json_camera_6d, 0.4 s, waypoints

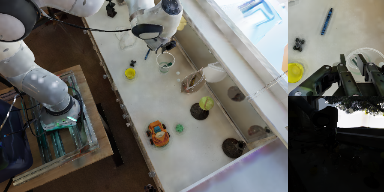R 78 -228 898, -3 17 99, 100 0 3, 27. Camera 877, 0 -40 -91
{"arm": {"position": [0.078, -0.228, 0.898], "rotation": [-0.002, -0.986, 0.165, 1.000, 0.003, 0.031], "gripper": 0.027}}

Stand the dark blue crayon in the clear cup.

{"arm": {"position": [0.019, -0.259, 0.941], "rotation": [0.291, -0.955, 0.063, 0.951, 0.282, -0.129], "gripper": 0.025}}
